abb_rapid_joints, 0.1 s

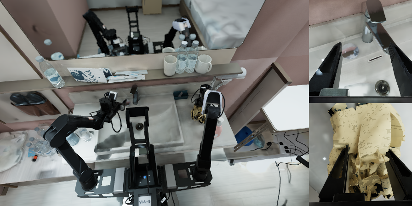R joints -15 111 -82 30 0 12, 408 -438 82, 19 -10 -98, -44 -90 1, 42. L joints -42 86 -45 -36 22 5, 392 127 271, 88 -32 -35, -34 -94 0, 60. Camera -195 -47 1055, 57 -4 -82, -7 -100 0
T_ROB_R: MoveAbsJ [-15.4,111.4,-81.8,30.2,0.2,12.3], vmax, fine, tool0;
T_ROB_R: g_MoveTo 42.3;
T_ROB_L: MoveAbsJ [-41.7,85.5,-45.3,-36.1,22.2,4.5], vmax, fine, tool0;
T_ROB_L: g_MoveTo 59.7;

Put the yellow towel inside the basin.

T_ROB_R: MoveAbsJ [-15.2,106.8,-88.2,39.7,0.2,12.8], vmax, fine, tool0;
T_ROB_R: g_MoveTo 0.0;
T_ROB_L: g_MoveTo 59.5;
